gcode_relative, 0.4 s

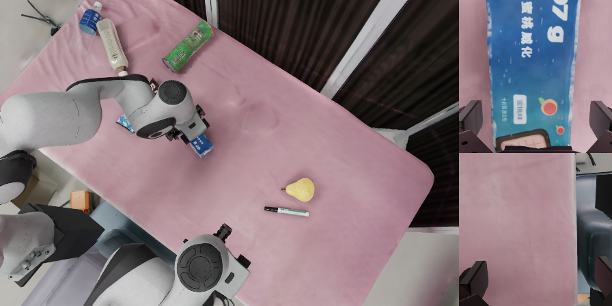R 329 -242 316, 0 2 -100, -100 0 0, 85. L 577 68 33, 0 0 -100, -97 23 1, 85. Camera 401 -252 1200, 16 13 -98, 61 -79 0

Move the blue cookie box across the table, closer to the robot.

T2 G91 G1 X0.1 Y0.3 Z0.6 A0.0 B0.1 C-0.1 S40.0
